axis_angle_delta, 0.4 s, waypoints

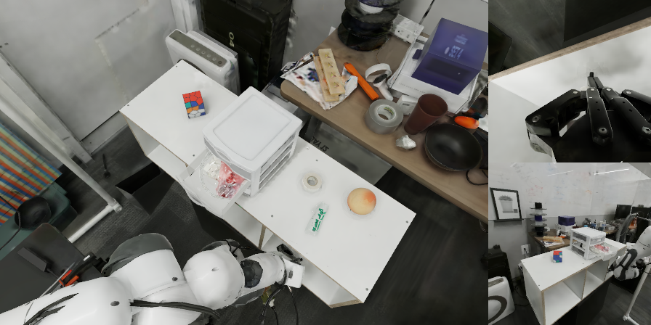R 620 -297 29, 49 -23 -84, 42 91 -1, 4. Camera 359 -278 1142, 35 29 -89, 64 -76 0

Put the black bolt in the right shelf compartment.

position: 2.3 -1.0 0.0; rotation: -0.24 -0.91 0.34 3.0; gripper: 0.0
